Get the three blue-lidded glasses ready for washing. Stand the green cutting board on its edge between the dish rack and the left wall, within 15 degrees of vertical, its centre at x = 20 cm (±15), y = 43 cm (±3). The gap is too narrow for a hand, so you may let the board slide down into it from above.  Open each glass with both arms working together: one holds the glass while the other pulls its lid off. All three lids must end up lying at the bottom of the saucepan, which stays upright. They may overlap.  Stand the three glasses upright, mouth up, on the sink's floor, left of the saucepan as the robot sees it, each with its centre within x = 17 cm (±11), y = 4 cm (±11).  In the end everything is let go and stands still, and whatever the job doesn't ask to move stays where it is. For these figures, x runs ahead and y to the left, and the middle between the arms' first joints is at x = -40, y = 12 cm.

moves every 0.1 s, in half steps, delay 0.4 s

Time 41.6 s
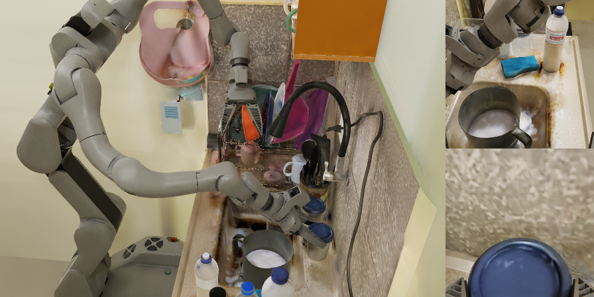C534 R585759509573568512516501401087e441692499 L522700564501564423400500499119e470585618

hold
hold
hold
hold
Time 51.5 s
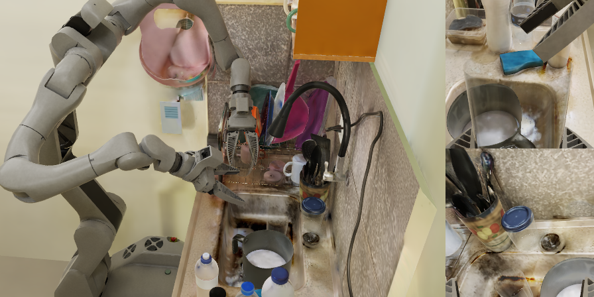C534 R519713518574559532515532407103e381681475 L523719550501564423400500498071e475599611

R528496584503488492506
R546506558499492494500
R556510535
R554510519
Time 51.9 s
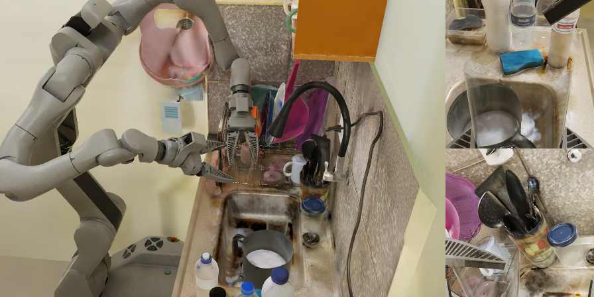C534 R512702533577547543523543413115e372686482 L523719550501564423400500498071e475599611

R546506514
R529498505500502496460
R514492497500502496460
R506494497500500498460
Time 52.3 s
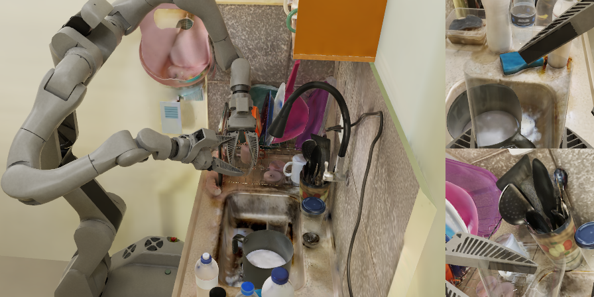C534 R519706545576545547528543414119e380688481 L523719550501564423400500498071e475599611

R504496500500500500460
R502496500502500500460
R502496500502500500460
R502496500
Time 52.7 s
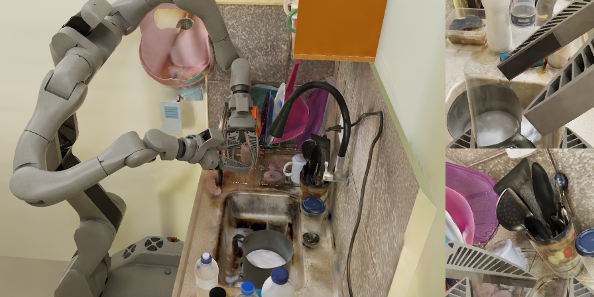C534 R524707546577544546528542414079e384689480 L523719550501564423400500498071e475599611

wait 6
L498500500500500500540
L498500500500500500540
L498500500500500500540
L500500500500500500518
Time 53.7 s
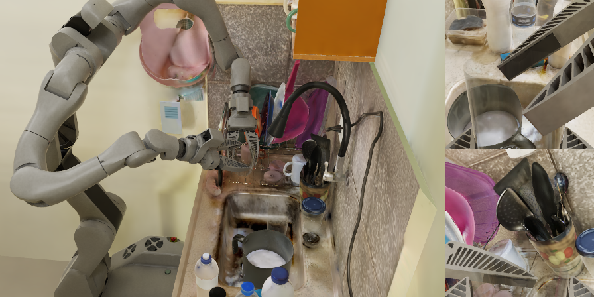C534 R524707546577544547528542414079e384689480 L523719550501564423400500498071e475599611

L500498500500502500509
hold
hold
hold
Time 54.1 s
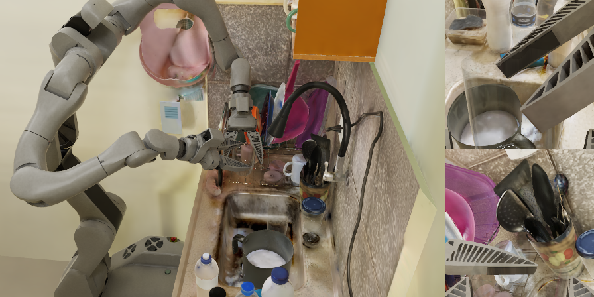C534 R524707546577544547528543414079e384689480 L523719550501564423400500498114e475599611

hold
L500482520
L498464540
R502516482498500500490 L499434552
R504532461496502500490 L497416557
R514566479486508501490 L500420544
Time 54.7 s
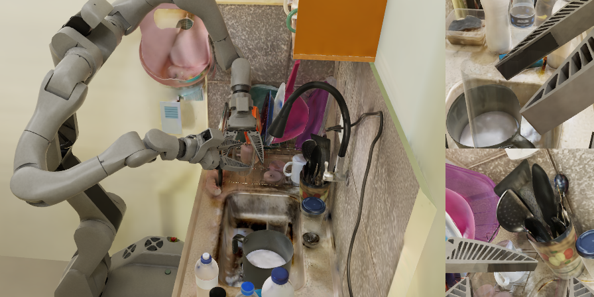C534 R524706546577544547528543414079e384689480 L523719551501564423400499499119e475598612

R522588516480510502490 L501432530
R528582543478510502490 L499464514
R538564544478512498490 L501488506
R543558550476512496490
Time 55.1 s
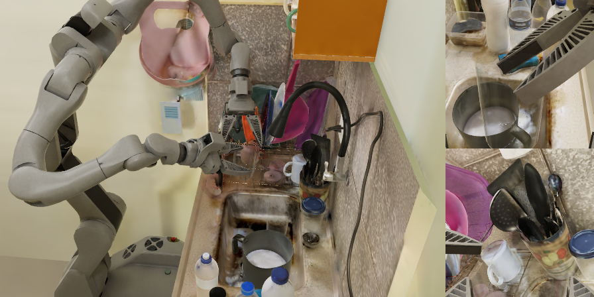C534 R525711542577545545527540413079e384690481 L522707561500564424400499499119e473590617

R543562554476512496490
R545568554478512498490
R543574554478512498490
R537580547482510500490e530544598
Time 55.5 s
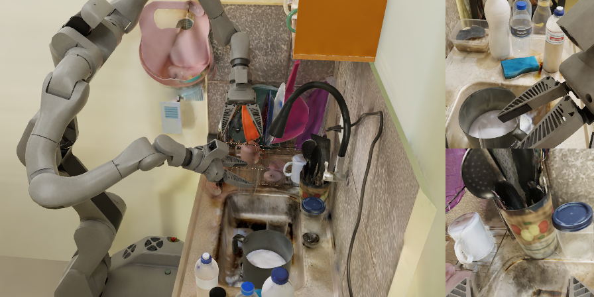C534 R529731551578554531519526406079e389696487 L522701564501564423400500499119e470584619

R532584541486508499490e517534591
R518594536490506501490
R513594529494504501490 Le497502488
R511588513 Le497502488
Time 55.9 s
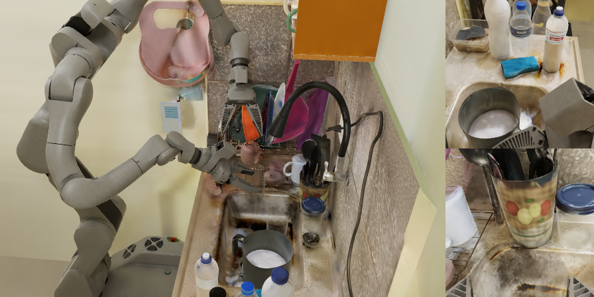C534 R536747561581557515512510401079e398706502 L522700564501564423400500499119e470584619

R507588509 L500500496
R505578506
R502570504e497506530
R502554504e497504528
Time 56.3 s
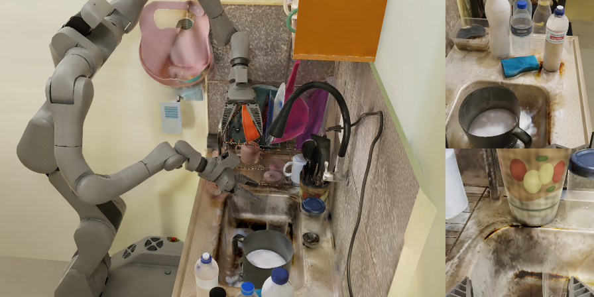C534 R540767567581558508508504400079e400711515 L522701564501564423400499498119e470585619

R496546502
R496524500
R496510504
R497502506
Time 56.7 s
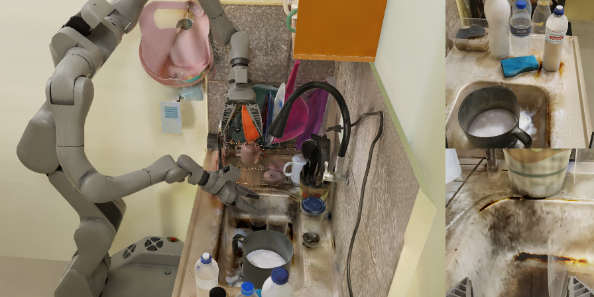C534 R541781568581558508508503400079e400712519 L522701564501564423400499499119e470585618

R496502504
R496500504
R496500504
R498500504
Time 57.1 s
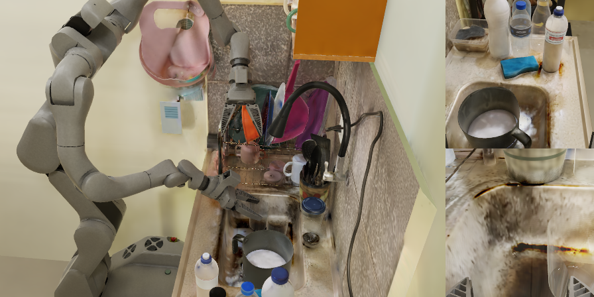C534 R541786568581558508507504400079e400712521 L522701564501564423400499499119e470585618

hold
hold
hold
hold
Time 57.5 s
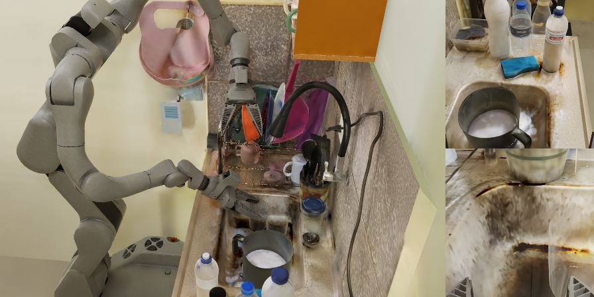C534 R541786568581558508507503400079e400712521 L522701564501564423400499499119e470585618

R500502500500500500517
R500502500500500500517
R500500500500500500516
hold
hold
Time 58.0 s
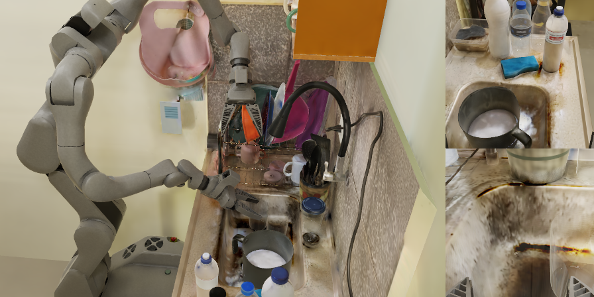C534 R541786569581558508508503400079e400712521 L522701564501564423400500499119e470585618

hold
hold
R500474498498498500500
R500448496
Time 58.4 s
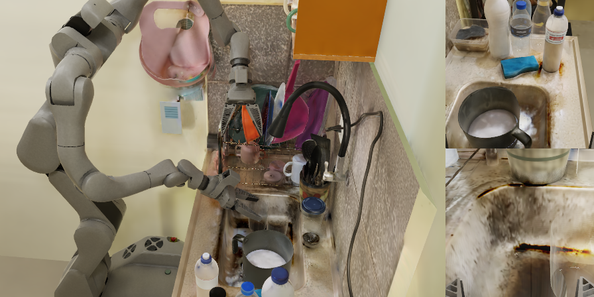C534 R541786569581558508508503400094e400712521 L522701564501564423400500499119e470585618

R505416487498494502507
R508398479496490502507
R534400458494480503509
R554408440496470502507
R571426425494466503508
R575444420494464503505e580446418
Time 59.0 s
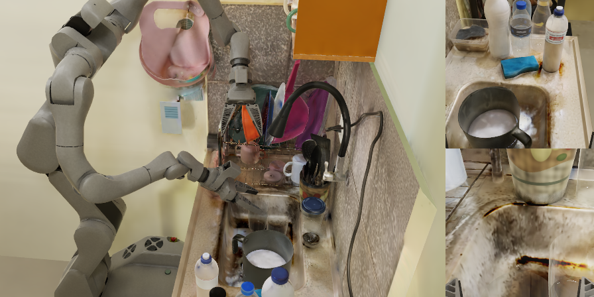C534 R541774568580559510511502401098e402711516 L522701564501564423400500499119e470585618

R574452416496466502506e578442430
R572456417494470503500
R571456421494472503505
R571454427496474500500
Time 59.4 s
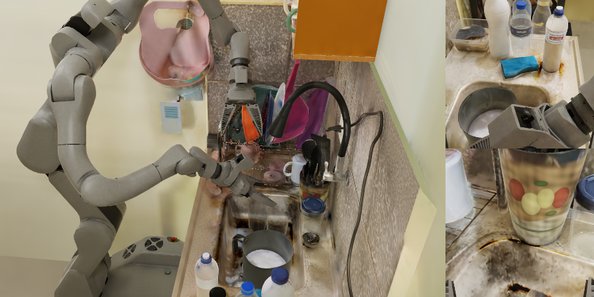C534 R550759559574562526533501406108e413704500 L522701564501564423400500499119e470585618

R571450429498476500505
R568452433498474500500
R563452444498478498505
R558454454498482498500
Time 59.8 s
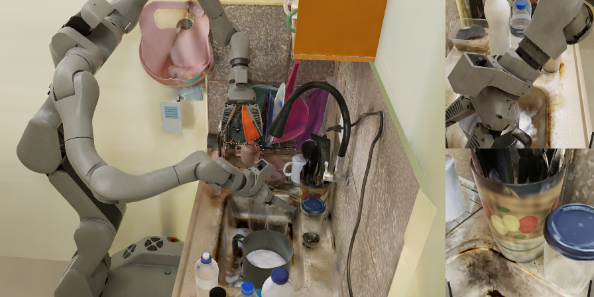C534 R561753545563565541554501416114e428693490 L522701564501564423400500499119e470585618

R536468478500490498500
R521474492
R506490501
R504494500
